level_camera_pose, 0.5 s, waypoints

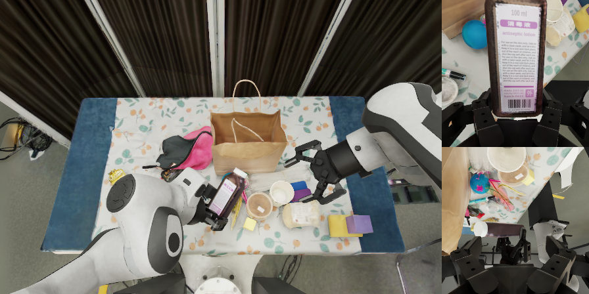R 165 608 156, -73 64 -24, 29 -2 -96, 85. L -38 711 92, 45 89 0, 71 -36 -61, 57. Camera 874, -3 92 38, 100 3 0
R541652289427564476529498404085 L490678273545589500571464439057

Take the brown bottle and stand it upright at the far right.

R530641291428564474534500406085 L493674275552585509557474422018
